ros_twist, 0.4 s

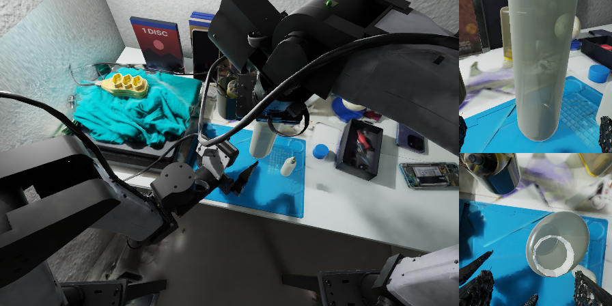R 321 -83 210, 47 -6 -88, -12 -99 1, 58. L 296 -44 82, 67 -73 -12, -74 -67 0, 93. Camera 48 -1 549, 47 -3 -88, -4 -100 2

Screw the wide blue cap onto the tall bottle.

right_twist: {linear: {x: 0.013, y: -0.115, z: 0.022}, angular: {x: -0.11, y: 0.15, z: 0.51}}
right_gripper: {position: 0.058}
left_twist: {linear: {x: 0.047, y: -0.065, z: -0.022}, angular: {x: -0.01, y: -0.01, z: 0.00}}
left_gripper: {position: 0.089}
